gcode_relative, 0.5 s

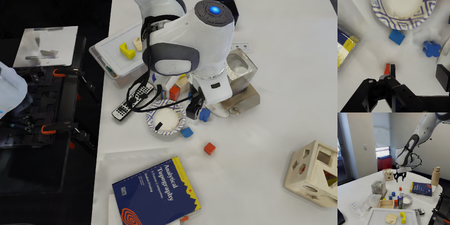R 603 -87 184, 2 -3 -100, 53 85 -1, 62. Camera 493 -391 783, 3 44 -90, 100 -8 -1

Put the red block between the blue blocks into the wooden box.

G91 G1 X31.4 Y-53.8 Z-29.0 A-0.1 B-0.2 C-9.9 S54.6
